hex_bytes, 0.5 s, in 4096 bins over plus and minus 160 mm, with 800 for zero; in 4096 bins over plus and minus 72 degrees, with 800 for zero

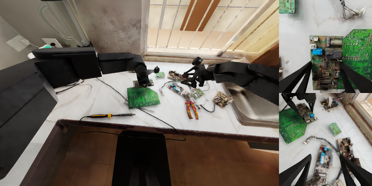R 269 358 310, -56 71 42, 49 -12 86, 68. L 33 439 339, 21 98 3, 14 0 -99, 65. Base. Camera 492, 0 87 50, 100 0 0

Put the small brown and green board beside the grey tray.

8008008008008008005108624969767F37D79117A58008007FE
